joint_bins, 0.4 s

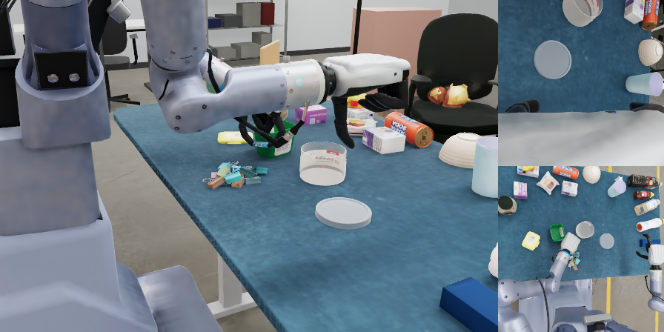R joints 19 -65 12 -111 -71 79 -32, 410 -315 210, 42 43 -80, 85 11 51, 100, tips -25 72 137, -35 160 140, -32 79 89, -45 82 71, -59 81 57. L joints -62 -90 -13 -101 24 50 55, 381 38 60, -16 -25 -96, 84 -54 -1, 30, tips -3 95 119, 13 123 144, 18 81 91, 33 83 75, 50 82 65. Camera -15 -868 413, 35 86 -38, 93 -38 0

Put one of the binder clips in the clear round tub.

128 128 128 128 128 128 128 255 128 128 128 128 128 128 128 128 128 128 128 128 128 128 128 100 127 116 157 106 108 127 41 128 128 128 128 128 128 128 128 128 128 128 128 128 128 128
